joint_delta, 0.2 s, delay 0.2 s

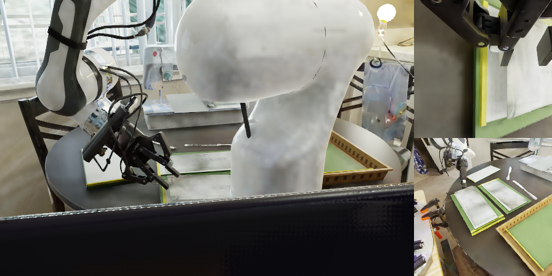R joints 31 35 2 -119 -28 106 61, 371 112 54, -31 -72 -63, 2 -66 75, 31. Camera -407 143 433, 93 -14 -34, -15 -99 0

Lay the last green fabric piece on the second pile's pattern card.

R485473527492532511479501
